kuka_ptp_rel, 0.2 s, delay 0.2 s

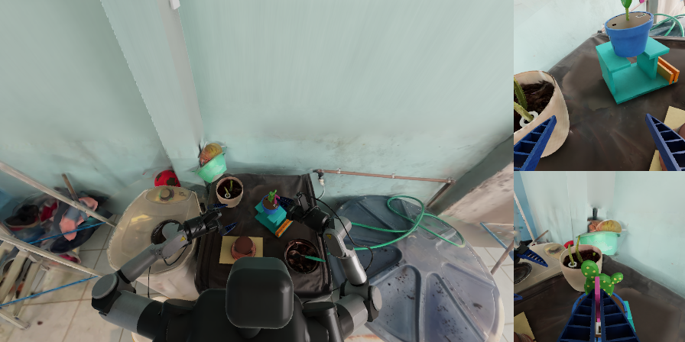R joints -28 -50 -8 -120 97 -54 73, 485 -120 264, 65 74 -18, 76 -65 2, 5. L joints -27 76 -23 -117 -80 -24 -49, 462 116 152, 56 -76 -33, -83 -53 -19, 101. Camera -51 -15 1063, 67 0 -75, 2 -100 1

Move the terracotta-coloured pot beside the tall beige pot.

R: GRIP(0.0)
L: PTP_REL {A1 2.09, A2 0.08, A3 -1.02, A4 -2.49, A5 -3.69, A6 2.35, A7 -1.77}
L: GRIP(102.2)
